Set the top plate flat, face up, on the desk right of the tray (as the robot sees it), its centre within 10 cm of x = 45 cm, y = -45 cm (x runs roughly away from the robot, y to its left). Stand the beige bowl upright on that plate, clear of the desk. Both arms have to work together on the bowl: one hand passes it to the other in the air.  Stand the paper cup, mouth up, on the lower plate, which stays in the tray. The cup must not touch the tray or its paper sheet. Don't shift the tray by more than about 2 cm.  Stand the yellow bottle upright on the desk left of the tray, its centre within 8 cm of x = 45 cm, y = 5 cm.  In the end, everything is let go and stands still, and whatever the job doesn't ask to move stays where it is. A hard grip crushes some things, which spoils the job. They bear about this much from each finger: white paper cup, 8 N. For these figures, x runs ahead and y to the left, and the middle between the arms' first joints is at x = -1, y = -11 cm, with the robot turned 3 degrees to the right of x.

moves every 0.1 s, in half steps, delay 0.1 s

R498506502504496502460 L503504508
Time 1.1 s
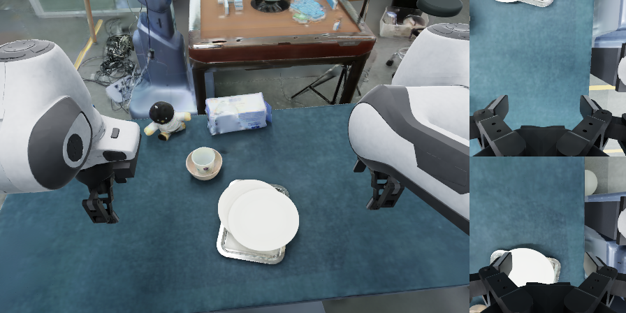C552 R564631325499600496501496400085e568544209 L437631319501600498507498400085e443543203

R498512504505492505460 L508510515500496500500
R493530507513484512460 L519524539500490500500
R489544511518476516460 L528532554500488500500
R486560512523468523463 L534542571500486500500
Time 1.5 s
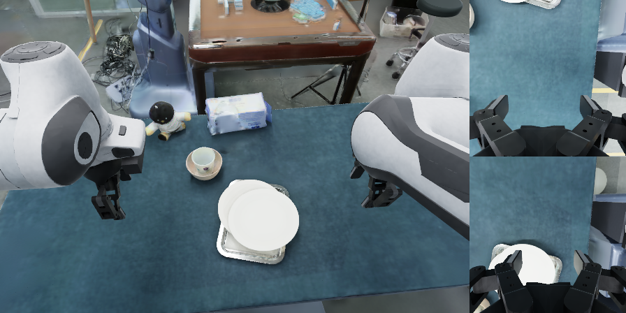C552 R563636327492600504513505401053e571544208 L440635325501600499513498401085e443541211

R484566514527464525472 L535544577500484500500
R484566518529462528482 L537546579500484502500
R482566518529462526492 L539546579500484502500
R482566518527462525500 L539544577500484500500
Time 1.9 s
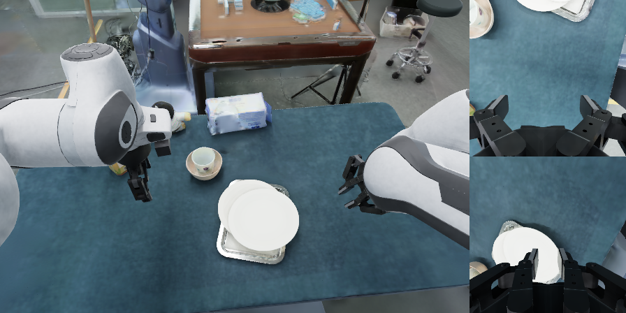C552 R560649330471594519537529412025e581545210 L448645341501600499525499403085e444537231

R483566520527462525500 L535546577500482500500
R483566520527462527500 L535546577500482500500
R483564520527462527500 L537546579502484502500
R485566520527462527500 L537546579502484502500
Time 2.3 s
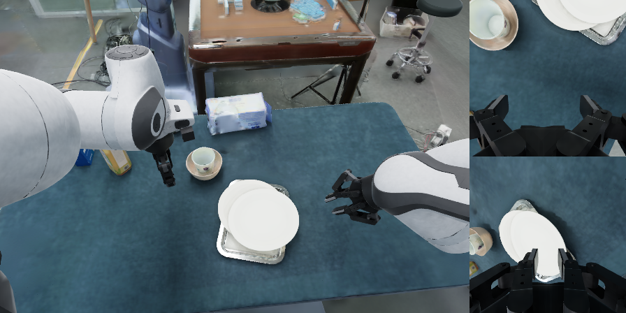C552 R556663333448582524552553433025e597546223 L455655357501600499537499407085e444538251

R487564523529462528500 L535546579500484502500
R487568523529462528500 L535546579500484500500
R483574520531460530500e617580597 L537544579500484500500
R483578520533456530500e615598597 L537546577500482500500
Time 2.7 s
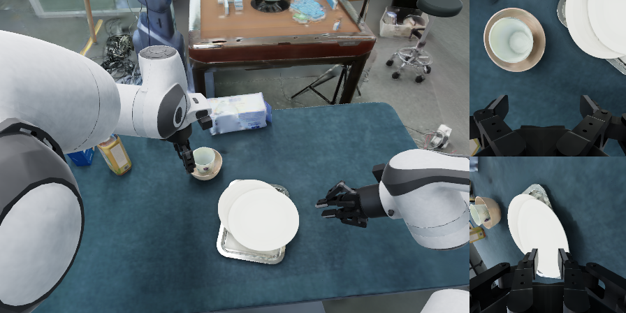C552 R553674336429567523555573459025e618556240 L463664372501600500548499412085e444543270

R485580520533456530500e606614589 L537546577500482502500
R490572519527462525500e584610573 L532542572502486502500
R494558515520470521500 L527536564502488502500
R499530510513480512500 L517524542500492500500
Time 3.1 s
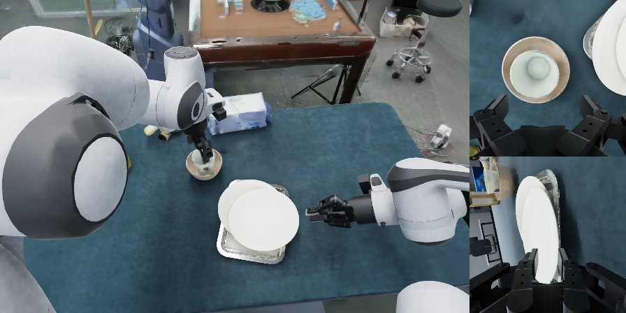C552 R549688339413548513547588490025e634574254 L470673386500600500558500418085e446551284

R501518506507488507500 L511516527500494502500
R500508504 L503506510
hold
hold
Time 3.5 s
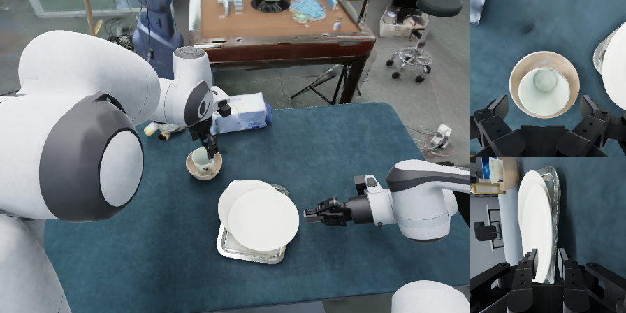C552 R549690340411545509545589495025e637580257 L471675390500600500560501420085e447554289

hold
hold
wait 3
R496504500 L500506500
R492506499 L498512500
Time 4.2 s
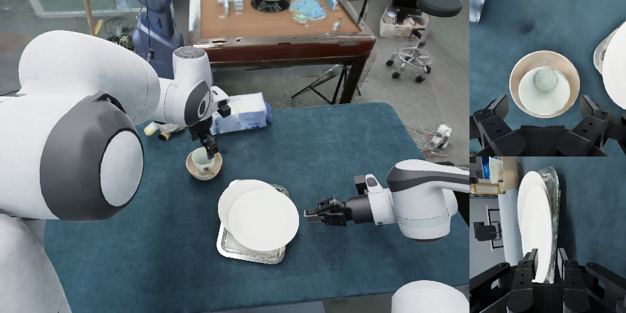C552 R549690340411545509545589496025e637580258 L471675390499600500560500420085e447555289

R480514500 L498526502
R472518501 L498536504
R465520504 L498544502
R465520506 L500544502
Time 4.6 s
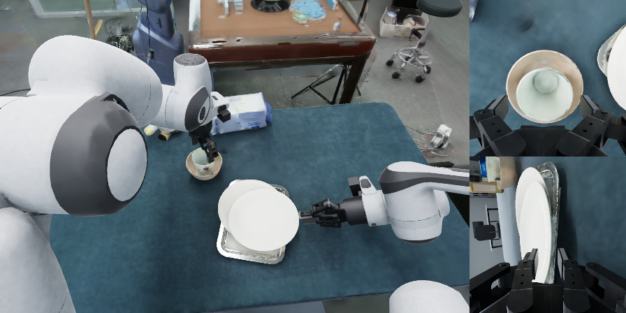C552 R544693340411545509545589495025e638583261 L471682390499600500560500420085e447557292

R469516504 L500540500
R473516503 L500538500
R484510502 L500530500500500498492
R490508503 L500524502500500498492
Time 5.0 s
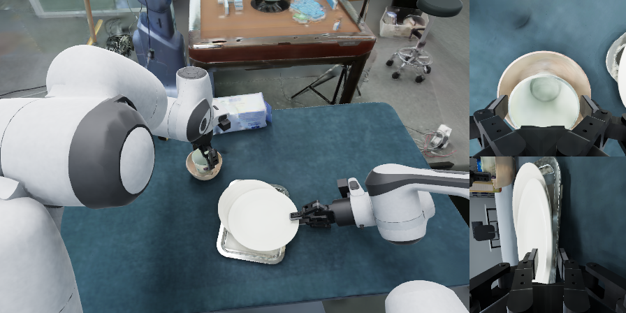C552 R539696341411546509545589495025e638586265 L471690390499600500560500420083e447560295

R494504501 L500516502500500500494
R498502502 L500512502
L500506502
hold
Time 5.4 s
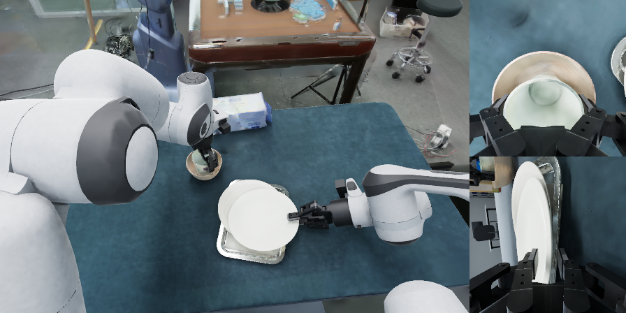C552 R538696341411546509545589495025e639587266 L471693390500600499560500420077e448562297

hold
hold
hold
R498502500500500500475 L500502500502500500492
R498502500500500500475 L500502500502500500492
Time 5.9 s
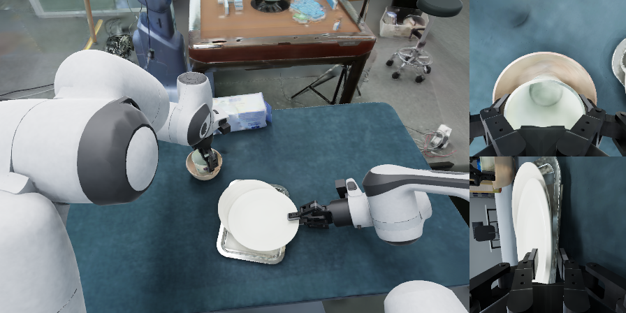C552 R538696341411545509545589495022e639587266 L470693390499600500560500420074e448562297

R498500500500500500478 L500502498500500500495
R500500500500500500488
R504500500500500498494 L500492500
R504496498500500498494 L500486500
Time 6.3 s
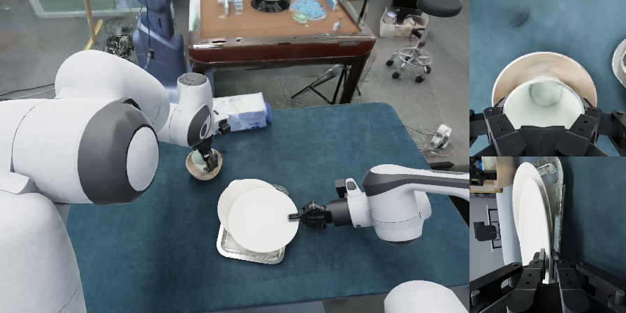C552 R538696341411545509544589495006e639587265 L471693390499600500560500420069e448561296

R506484499500500498494 L500466500
R508474499 L500452498
R508460497 L500436496
R509454495 L500430496
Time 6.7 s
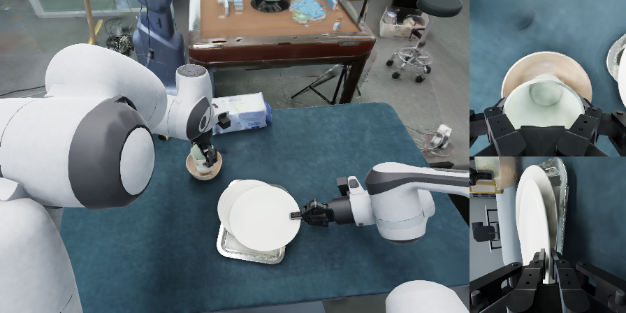C552 R539692341411545510545589496006e638584263 L470684390499600500560501420069e448558293

R509458495 L500438496
R506464497 L500448496
R502476498 L502468498
R500484498 L502480498
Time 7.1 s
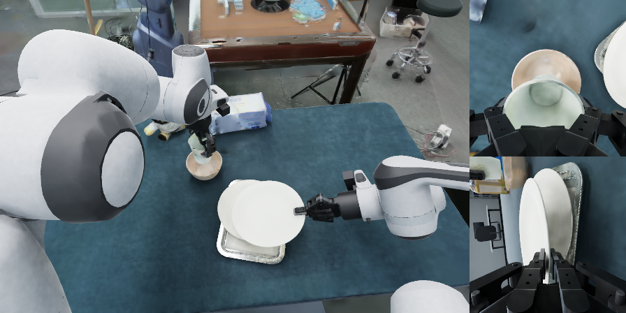C552 R541685341411545510545589496006e637579259 L470673390499600500560501420069e447554288

R498492496 L502492498
R498494496
R500496496
R500496498
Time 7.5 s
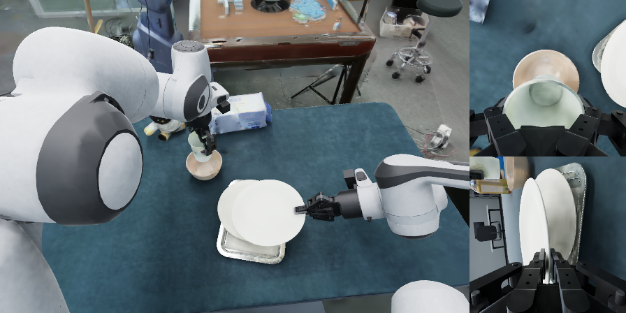C552 R541684341411545510545589496006e636578258 L471672390499600500560500420069e447553287

R500496498
R498496498
hold
hold
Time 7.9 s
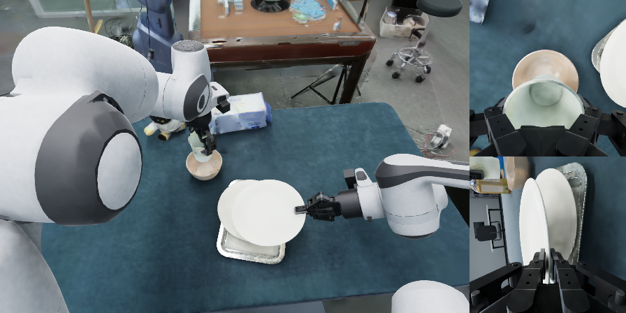C552 R541684341411545509545589496006e636578258 L471672390499600500560500420069e447553287

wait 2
R510500503 L509500491500498500500
R517502506 L521502480500494500500
R540502515 L548504455500486500500
R556504521 L568506440502482500500
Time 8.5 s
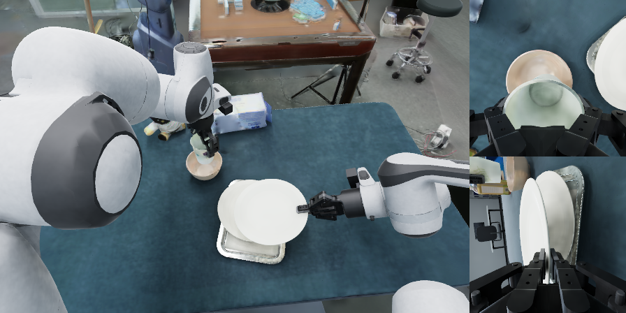C552 R544684342412546510545589495006e636577257 L475672386500600499564499423069e449552285

R579506528 L586508420502476500500
R587506531 L591508412502472500500
R591508533 L593510411502474500500
R588506535 L593510413502474500500
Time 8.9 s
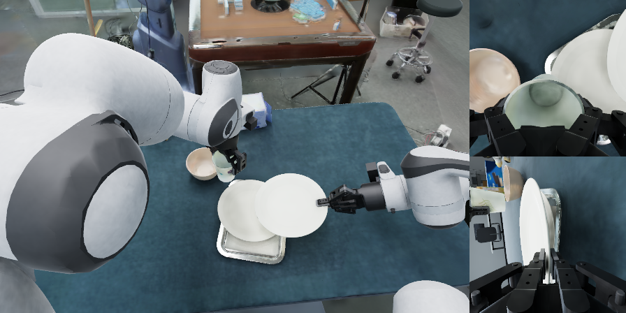C552 R562684349411545510545589495006e636577256 L494673367500600499577500436069e453548277

R586508535498498498494 L586514420502474500500
R586508535e516530502 L580518425500476500500
R586508535e520538500 L554538452502484500500
R589510533 L529554473502490500500
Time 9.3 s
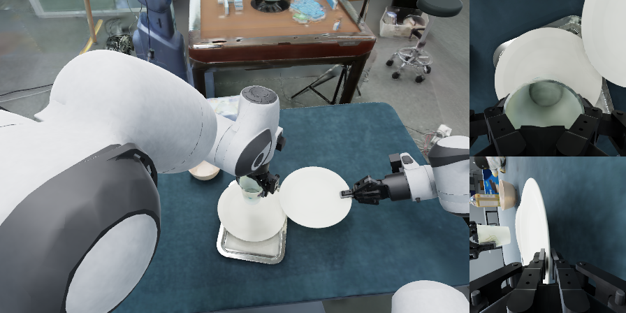C552 R580685356412547509547588495006e637580257 L511677351500600499586500449069e458547274

R583514530 L506564497
R575514531 L502562504
R545530524 L503540506
R527544511 L503528504
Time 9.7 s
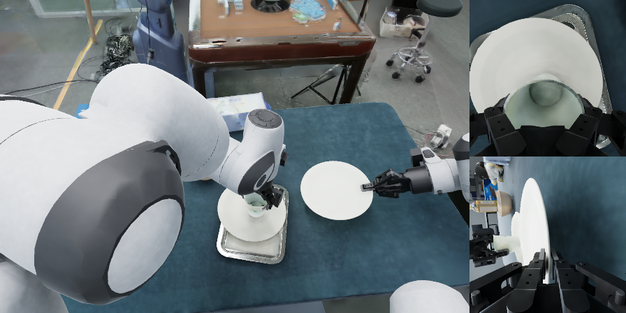C552 R596688361412547509546588495006e640587259 L512690351500600499587500451069e461550278

R506550503 L502514504
R502544504 L500510504
R500532502e508526501 L502506504500500500516
R500524502e508522499 L502502504500500500516
